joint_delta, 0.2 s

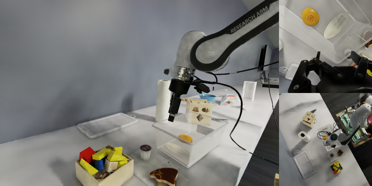R joints 13 -19 1 -147 3 139 -23, 454 115 150, 18 9 -98, -58 82 -3, 87. Camera 135 594 359, 72 -67 -19, -67 -74 3

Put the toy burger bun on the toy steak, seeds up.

R463481489487476467538499
